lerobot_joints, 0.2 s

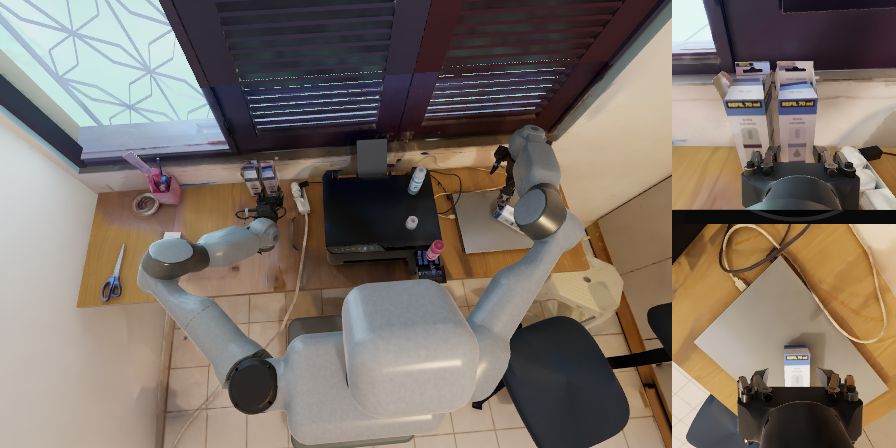R joints 52 52 -142 46 63 -24 -68, 527 -586 126, -14 -16 -98, 76 -65 0, 72. L joints 151 49 -76 -88 -112 -20 -36, 683 247 68, 88 0 -48, 0 -100 0, 49. Camera 4 51 1284, 39 -3 -92, -8 -100 0
{"right_j1.pos": 52.0, "right_j2.pos": 51.7, "right_j3.pos": -142.2, "right_j4.pos": 46.3, "right_j5.pos": 62.6, "right_j6.pos": -23.8, "right_j7.pos": -68.2, "right_grip.pos": 81, "left_j1.pos": 150.8, "left_j2.pos": 49.0, "left_j3.pos": -75.7, "left_j4.pos": -87.8, "left_j5.pos": -111.9, "left_j6.pos": -19.9, "left_j7.pos": -35.9, "left_grip.pos": 55}

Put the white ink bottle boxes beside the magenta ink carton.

{"right_j1.pos": 49.8, "right_j2.pos": 52.6, "right_j3.pos": -144.8, "right_j4.pos": 44.9, "right_j5.pos": 63.3, "right_j6.pos": -22.1, "right_j7.pos": -67.6, "right_grip.pos": 80, "left_j1.pos": 150.8, "left_j2.pos": 49.1, "left_j3.pos": -75.6, "left_j4.pos": -87.8, "left_j5.pos": -112.0, "left_j6.pos": -20.0, "left_j7.pos": -35.9, "left_grip.pos": 50}
